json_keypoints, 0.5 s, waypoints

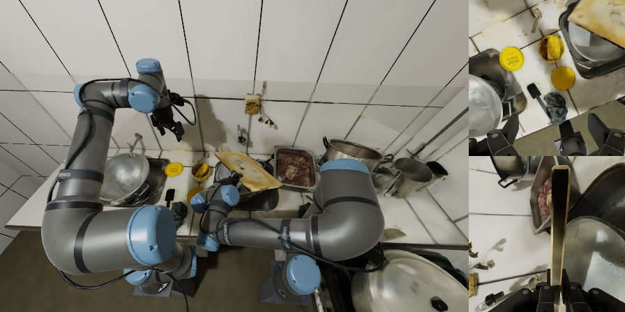R 416 -61 215, 73 -53 -44, -37 23 -90, 12. L 456 255 443, 1 0 -100, -40 -92 0, 88. Camera -121 -46 984, 67 2 -75, 4 -100 1
{"right": {"points": [329.4, 3.3, 267.5, 422.3, -64.2, 229.2, 410.5, -57.0, 200.8]}, "left": {"points": [455.6, 255.5, 563.0, 434.7, 205.9, 443.0, 478.1, 304.4, 443.0]}}

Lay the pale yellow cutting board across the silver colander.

{"right": {"points": [326.9, 31.0, 192.9, 401.9, -31.3, 122.2, 394.8, -19.5, 107.2]}, "left": {"points": [455.6, 255.4, 563.0, 434.7, 205.8, 443.0, 478.1, 304.3, 443.0]}}
